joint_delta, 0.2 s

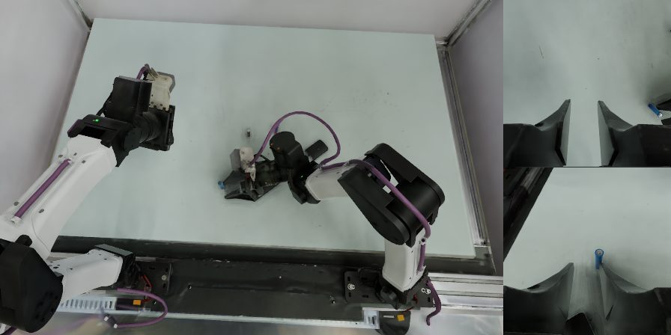R joints 43 118 48 43 -56 -21, 220 85 32, -20 94 -27, 98 20 -2, 34. L joints -12 77 55 -32 0 0, 313 240 126, 57 -12 -81, -20 -98 0, 33. Camera -27 21 821, 36 1 -93, 5 -100 1

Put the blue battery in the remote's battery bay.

R504501523512520519501 L500500500500500500501
